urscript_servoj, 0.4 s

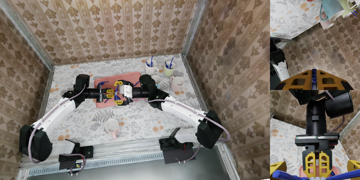R joints 39 69 51 6 -38 -35, 221 23 297, 18 97 -18, 89 -8 46, 75. L joints -27 76 56 -21 49 -115, 262 49 226, 14 -89 -43, 87 -9 48, 3. Camera -192 -49 961, 54 -4 -84, -10 -100 -2
servoj([0.6826, 1.2104, 0.8878, 0.1124, -0.6563, -0.6156]) # right
rq_move(51) # right
servoj([-0.4771, 1.3182, 0.9737, -0.3605, 0.8498, -2.0010]) # left
rq_move(247) # left

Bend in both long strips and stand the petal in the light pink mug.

servoj([0.6842, 1.1809, 0.8909, 0.0859, -0.6573, -0.5895]) # right
rq_move(53) # right
servoj([-0.4771, 1.3182, 0.9737, -0.3605, 0.8485, -2.0010]) # left
rq_move(255) # left
